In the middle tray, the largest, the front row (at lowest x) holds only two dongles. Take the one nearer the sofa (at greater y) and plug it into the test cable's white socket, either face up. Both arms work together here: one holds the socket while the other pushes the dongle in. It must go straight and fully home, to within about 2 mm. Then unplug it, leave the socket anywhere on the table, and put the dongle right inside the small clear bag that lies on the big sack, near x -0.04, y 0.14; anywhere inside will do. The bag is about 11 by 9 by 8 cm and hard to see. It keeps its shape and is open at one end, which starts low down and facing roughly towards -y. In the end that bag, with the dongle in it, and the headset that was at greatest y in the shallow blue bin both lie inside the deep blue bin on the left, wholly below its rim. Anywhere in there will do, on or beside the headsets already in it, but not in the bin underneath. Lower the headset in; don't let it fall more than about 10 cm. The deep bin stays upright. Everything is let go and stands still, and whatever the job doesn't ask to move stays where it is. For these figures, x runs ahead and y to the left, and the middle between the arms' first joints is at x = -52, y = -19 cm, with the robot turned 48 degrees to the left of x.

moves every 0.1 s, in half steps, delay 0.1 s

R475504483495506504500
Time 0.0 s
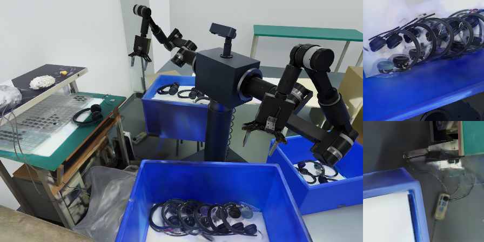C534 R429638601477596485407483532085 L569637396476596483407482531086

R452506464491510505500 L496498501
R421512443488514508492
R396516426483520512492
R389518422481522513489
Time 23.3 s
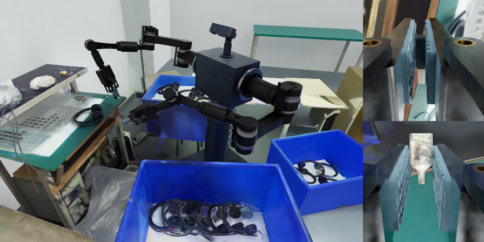C534 R397676573530595499446516418015 L421675500414549514449415488006

R571484404514552485490 L504498505490500501495
R567486405512550485490 L506496506492500501495
R564488408511552483490 L506496504492500501495
R561492407511552483490 L504498507492500501495
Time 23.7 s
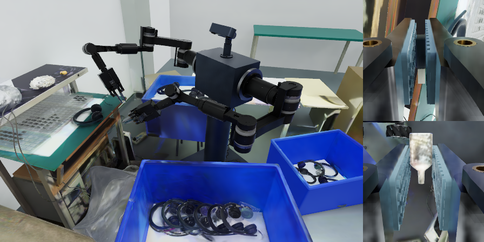C534 R412673552540591493420532450015 L422675501414550511449414494006

R559494408512552485490 L504498507490500501495
R560496410512552485490 L506496506490500501495
R558496410511552483490 L506496504492500501495
R549496414510546486490 L504498505492500501495
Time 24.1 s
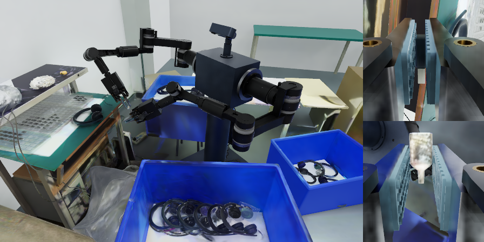C534 R424672532546587483411545491015 L423674502414550507450414499006

R542496418509538489490 L504498505492500503495
R522498440504518494490 L504498505
R505500458 L503498501496500499495
R501500472
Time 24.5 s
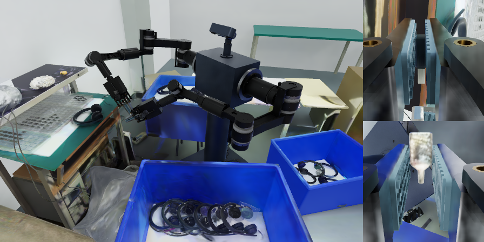C534 R429671518547585478414550507015 L424674503413550505450413503006

R502500482
R499500492
hold
hold
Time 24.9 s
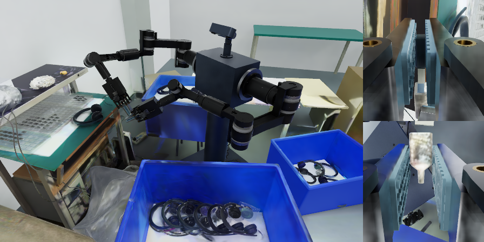C534 R429671516547585479414550507015 L424674504413550505450413504006

hold
R500500500502504499490
R502498499504506499490 L499500503
R502498499504506501490
R500500500504508501490
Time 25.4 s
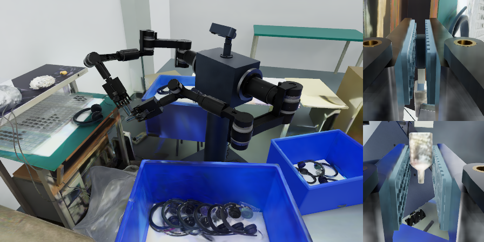C534 R429671516547586479414550511015 L424674504413550505450413504006

R501500502504508499490
R500498500504506499490 L500500500503500501495
hold
R502498499503504501490 L499498498
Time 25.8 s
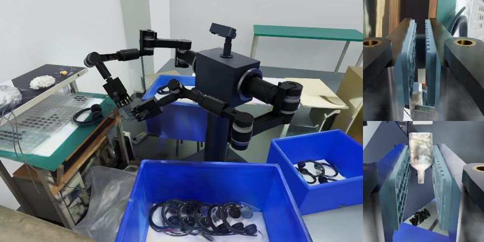C534 R430671516547586479415550515015 L424673504413549505451413503006

L500498500
hold
hold
hold
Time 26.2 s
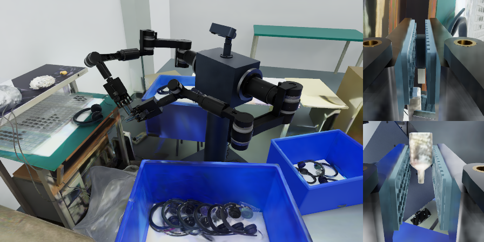C534 R430671516547586480415550516015 L424673504413549505451413503006

hold
L501502502
L504504505
L504502505
L501502504
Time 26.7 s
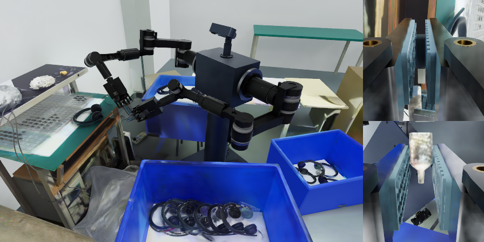C534 R430671516546586480415550517015 L424673504413549505451413503006

hold
hold
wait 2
L501500504499498498495
L503500508
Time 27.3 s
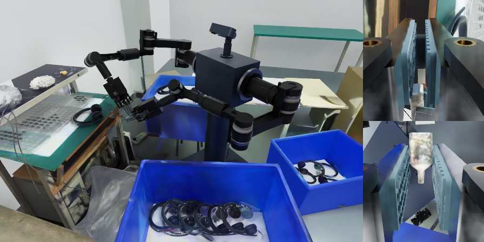C534 R430671516546586480415550517015 L425674505413550505450413503006

L506502511
L504500511
L504500507
L506502504
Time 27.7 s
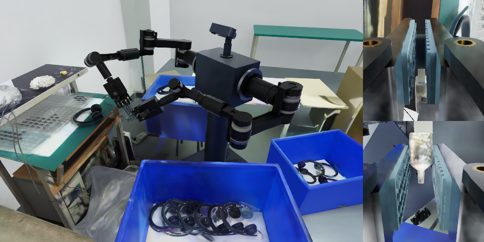C534 R430671516546586480415550517015 L425674506413550504450413503006

L505502502
L505502502
L503502503
L503502503
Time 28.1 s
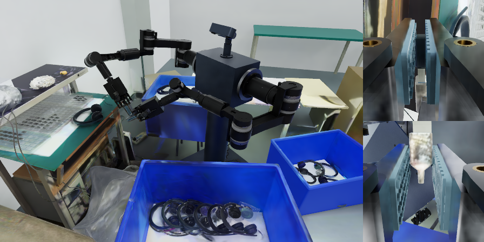C534 R430671516546586480415550517015 L426674506413550503451413503006

L505502502
L506502504
L501500508498504501495
L498498511494506500495
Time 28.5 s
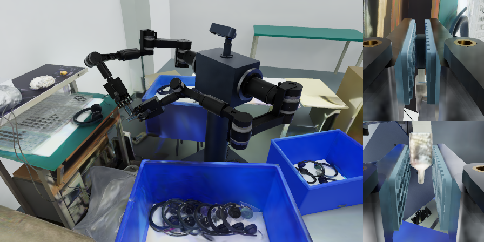C534 R430671516547586480415550516015 L426674506413549503451413504006

L498498511496504499495
L498498513
L499498511
L504500511502500499495
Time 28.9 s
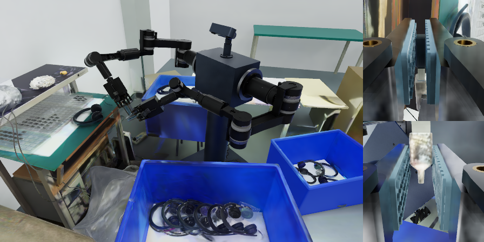C534 R430671517546586480415549517015 L425674507413550503450413506006

L503502508504498501495
R499500496 L503500509504498501495
hold
hold
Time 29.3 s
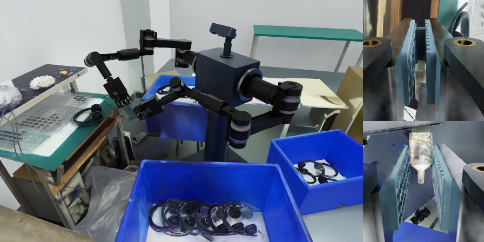C534 R430671517546586480415549517015 L426674508413549503451413503006

hold
hold
hold
L499500503
L499500504500502500495
